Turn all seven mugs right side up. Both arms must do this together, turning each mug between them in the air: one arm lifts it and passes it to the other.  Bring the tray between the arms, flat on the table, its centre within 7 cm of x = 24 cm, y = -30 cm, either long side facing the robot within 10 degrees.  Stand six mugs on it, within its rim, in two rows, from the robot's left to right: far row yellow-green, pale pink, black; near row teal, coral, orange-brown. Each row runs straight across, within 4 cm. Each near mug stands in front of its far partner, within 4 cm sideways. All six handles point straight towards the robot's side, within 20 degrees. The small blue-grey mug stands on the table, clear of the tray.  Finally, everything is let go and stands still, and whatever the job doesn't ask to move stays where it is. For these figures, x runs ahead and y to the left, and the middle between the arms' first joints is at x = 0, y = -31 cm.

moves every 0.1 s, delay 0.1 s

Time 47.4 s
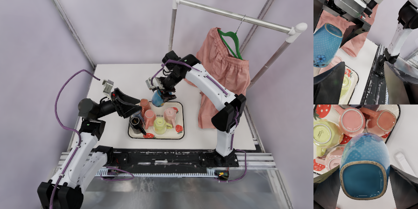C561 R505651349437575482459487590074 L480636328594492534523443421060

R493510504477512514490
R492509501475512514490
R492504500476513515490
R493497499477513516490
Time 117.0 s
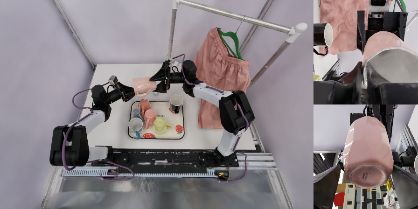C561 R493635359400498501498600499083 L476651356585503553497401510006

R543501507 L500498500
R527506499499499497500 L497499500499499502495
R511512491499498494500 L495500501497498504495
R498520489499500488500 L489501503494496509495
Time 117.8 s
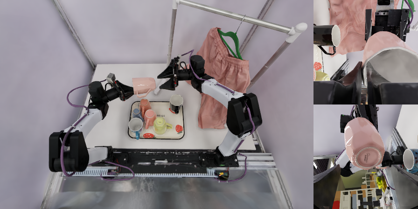C561 R502635362401510508510599502083 L473650357583512554509401508006

R490532495508511472500 L472507505485490522495
R491534497508511471500 L470509503484490524495
R492534498508512470500 L469509500484490525495
R493532498509512470500 L468509499484490525495
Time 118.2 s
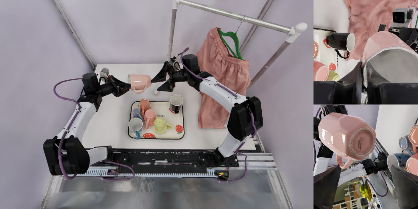C561 R495640360407531519533594509083 L465649361573532560528405515006

R495531498509512471500 L467512498482490525495
R496529499509512471500 L467513497482490525495
R497528501510512471500 L466512496482490525495
R497527502510512471500 L466508495483489525495
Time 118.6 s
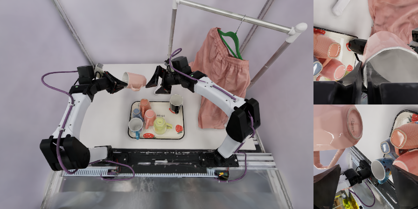C561 R489645358419550531556582513083 L457650364558554562548417528006

R497531503509512470500 L466506495484489525495
R498537504508513469500 L466504495484489525495
R499543505507513468500 L466504494484490525495
R500544505507513467500 L467503493484490525495
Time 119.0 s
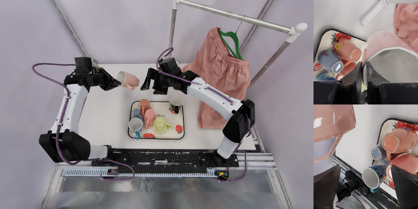C561 R483647356435562544573566515083 L446651366536571560562434542006

R501540505507513467500 L469503492485491525495
R502537505508514467500 L468502491485490526495
R504536504508514467500 L467501491485490526495
R506536503508514468500 L465500492486489526495
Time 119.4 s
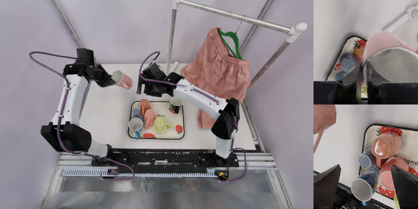C561 R477654356456571555588545513083 L438651368513583554572454553006

R508535502507514469500 L464499491486489527495
R510539503504512471500 L469499489488490523495
R512539504502510474500 L475498487489492519495
R514539504500508476500 L480497486491494514495
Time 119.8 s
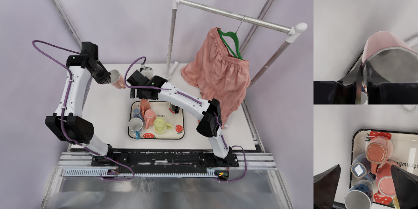C561 R471660356476573564597525508083 L430652370491588546575475562006

R516533503499506480500 L484496486493495510495
R515528501498505484500 L488495486495497507495
R513525499497503486500 L491495487495497505495
R511523499497502488500 L493495487496498504495
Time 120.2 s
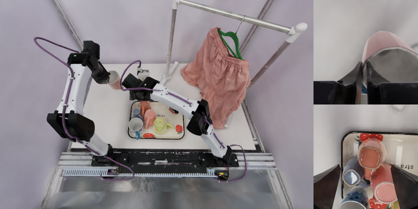C561 R471667357488576564599513503083 L427652369484589543575483564006

R509525500497502489500 L494495488496498504495
R510527499497502488500 L494495489496498504495
R509526499497502488500 L494496490497498504495
R509525500497501489500 L496497492498499503495
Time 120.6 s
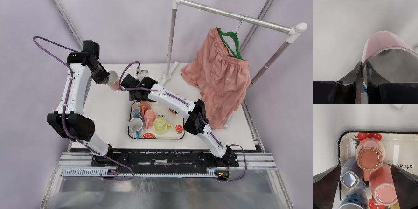C561 R471669358491577563600510502083 L426651368482589541574485565006

R510522499498501490500 L498501494
R511519497498501490500 L500501496
R511516498499501491500 L501501498
R511516498499501491500
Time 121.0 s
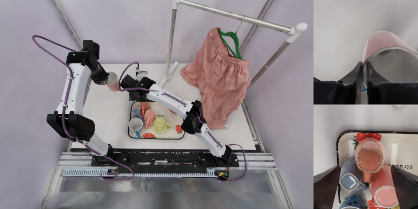C561 R471671358493578562600508502083 L425651366479590539574488566006

R510517498499501492500
R510517498499501492500
R509516498499501492500
R508516498498501493500
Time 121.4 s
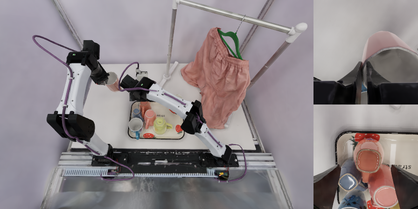C561 R471672358495578562600506501083 L426651366479590539574488566006

R506513498498500495500
R503505499
R501497500
R499493501
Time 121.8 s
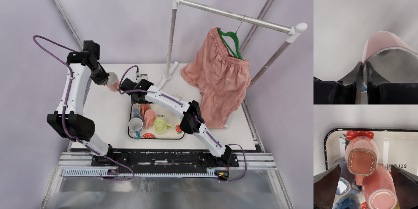C561 R473677358500580561600499501083 L426651366479590539574489566006

R499493501 L500498501
R499493501 L500497501
R499494501 L500497501
R499494501
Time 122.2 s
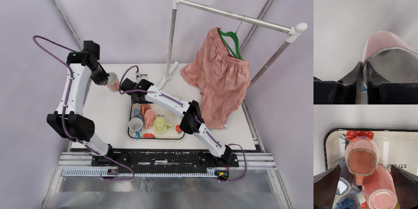C561 R473677358500580561600499501083 L426651366479590539574488566006

R499494500
R499494501
R499494501
R499494500
R499494500
R499495500
R499496501
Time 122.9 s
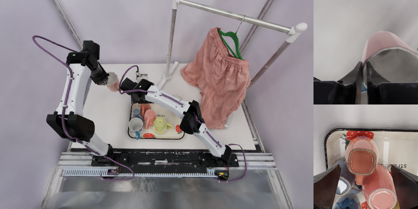C561 R473676358500579561600500501083 L426651366479590539574488566006

hold
R499502500
R499503500
R499503500
R497507499505503499500
R494510498510507499500
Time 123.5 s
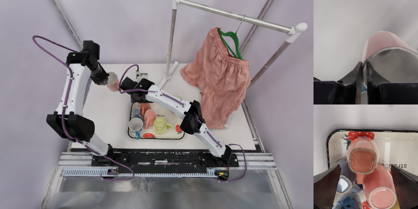C561 R473675358499579561600501501083 L426651366479590539574488566006

R496520498510506499500
R495522499508505500500
R497523503506504502500
R496519507505503504500
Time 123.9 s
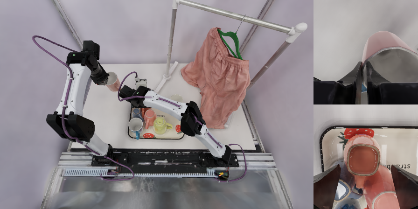C561 R472684355503576565600496499083 L426651366479590539574488566006

R498512507505503504500
R498510507504503503500
R498508506504502503500
R500508505503502502500
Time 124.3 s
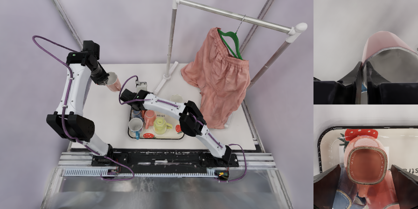C561 R471689356502575567600499498083 L426651366480590539574488566006

R502509503502502501500
R502507503
R503506502
R504506501
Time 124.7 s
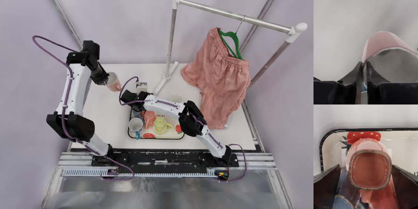C561 R470691357501573568600501497083 L426651366480590539574488566006

R504505500
R505505499
R505505499
R505505499
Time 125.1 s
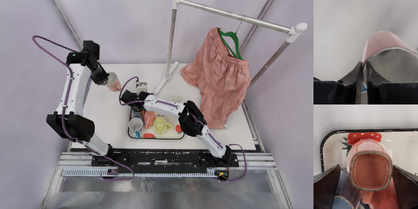C561 R470691357501572569600501497083 L426651366480590539574488566006

R504505499
R504505499
R503505498499501498460
R503505498499501498460
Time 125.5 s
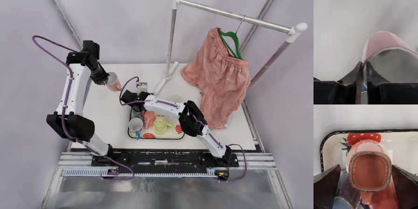C561 R471691357502572569600501497078 L426651366480590540574488566006

R501504498499500499460
R500504498499500500460
R500504498499500500460
R500503498499500500460
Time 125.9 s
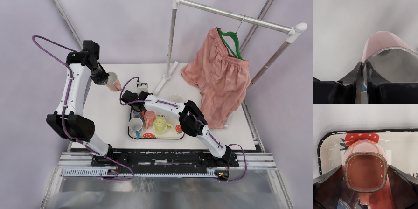C561 R471691357502572569600500496071 L426651366480590540574488566006

R500504498
R500503498
R500503499
R500503499
R500500499
R500497499
R500493499
R500489499
R500489499
R500490499
R499490500
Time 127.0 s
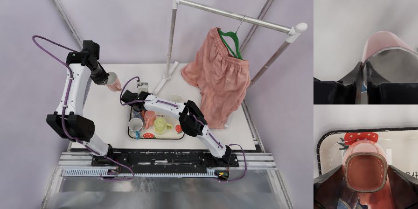C561 R472691357503573569600501495071 L426651366480590540574488566006

R498490500
R498490500
R498490500
R498490501
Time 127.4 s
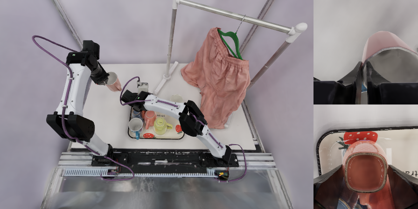C561 R472691356503573568600500495071 L426651366480590540574488566006

R498491503
R498493504
R497496504
R497497504
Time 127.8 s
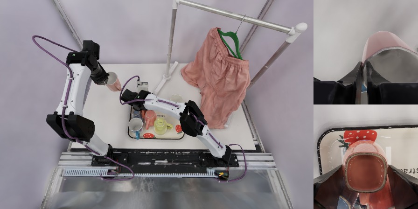C561 R472689356503574567600500495071 L426651366480590540574488566006

R498497504
R498498504
R498499503
R498499503
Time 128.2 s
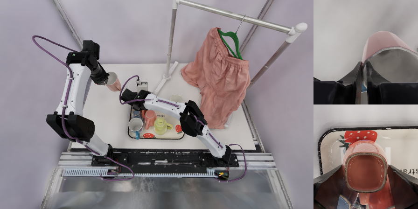C561 R472689356503574567600500496071 L426651366480590540574488566006

R498499503
R499499503
R499499503
R499499502
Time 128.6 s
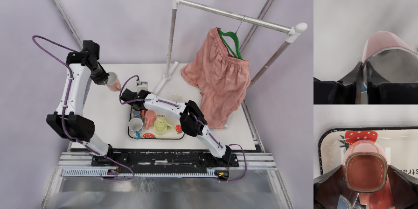C561 R472689356502574567600500497071 L426651366480590540574488566006

hold
hold
hold
hold
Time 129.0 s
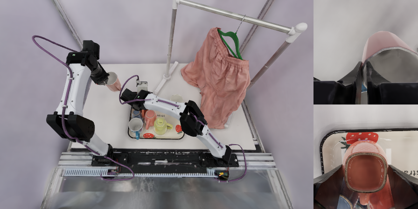C561 R471688357502573568600500496071 L426651366480590540574488566006

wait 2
R501495500
R502489500
R504475499
R506461499
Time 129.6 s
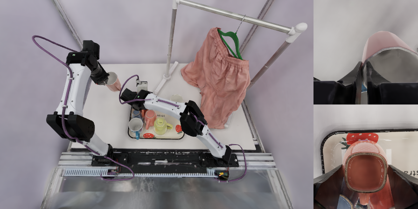C561 R471687357502573569600501496071 L426651366480590540574488566006

R508461498
R511458497
R515460495499500498490
R516458494499500499490
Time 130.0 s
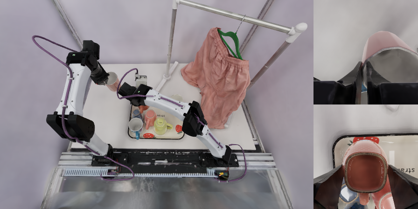C561 R470674358499571570600504496071 L426651366480590540574488566006

R518458492501500501490
R519454491503500504490
R519446490506500507490
R516449491506500507490
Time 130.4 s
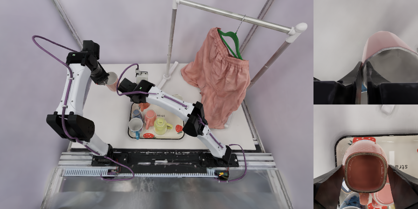C561 R473666356499571571600505496071 L426651366480590540574488566006

R513448492507500510490
R512456492506500512490
R517468487504499514490 L506501499499502500495
R519471483503498517490 L513502498499504500495
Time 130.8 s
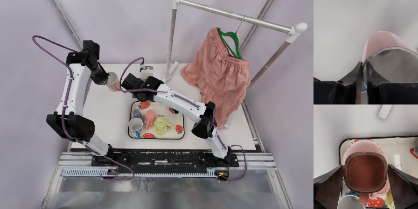C561 R478654354495567574599512496071 L426651366480590540574488566006

R520467479503497523490 L527503497499508500495
R516462476503496529490 L540504495499512500495
R510466480502496529490 L539504494498512500495
R507470483501496528490 L540505493498512501495
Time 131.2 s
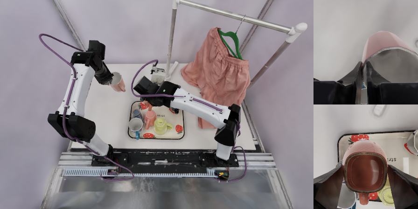C561 R488649347486563576597524498071 L433651366483590541580488559006

R504475485500496527490 L539506492498512501495
R506481483499495525490 L543507491498513501495
R502484485498495521490 L533508492498511501495
R502479484499495522490 L533509493497510502495
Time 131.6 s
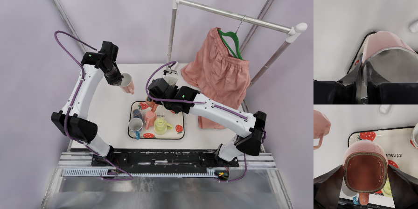C561 R495643342475559577591541499071 L446651364490590543588488546006

R503477483500495524490 L534510494497511502495
R507479480499494525490 L542511493497513502495
R505480483499495522490 L536509495497511502495
R503475484500495523490 L536506496498511502495
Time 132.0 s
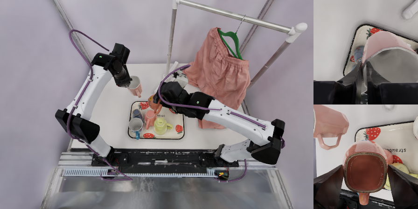C561 R501640338466555576585553500071 L457652362494590542593489535006

R502476483500494524490 L535504497499511501495
R506481479499493524490 L541504495499513501495
R504482483499494521490 L534506493498512502495
R504476481500493523490 L536507494498512502495
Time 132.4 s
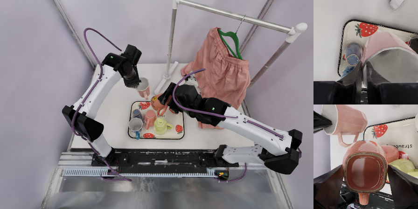C561 R507636333457549576576565501071 L468653362499590543597489524006

R503474480501493525490 L536507494498512502495
R506478478500492525490 L538507495498513502495
R507476477500492526490 L538518494496513503495
R505474478501492527490 L533528495494511504495
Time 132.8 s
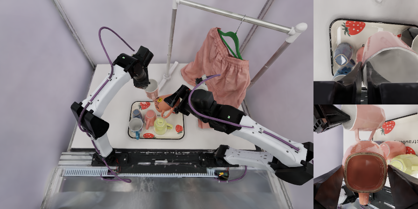C561 R514632329450541576565576502071 L480654361504591542599490511006

R500478482501492524490 L524530497493508505495
R494485486501491522490 L517536501493506505495
R490489491501491521490 L513540503493504505495
R487493493501491521490 L510542504493503505495
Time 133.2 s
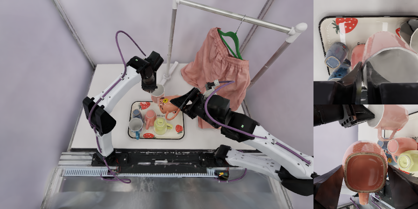C561 R519629325443531576551586503071 L487663361503593536600495504006

R487495493501491525490 L507548501494502504495
R487492492503490528490 L504552497495502504495
R487489492504490529490 L501549493496502503495
R487481492505491524490 L501532495498502501495
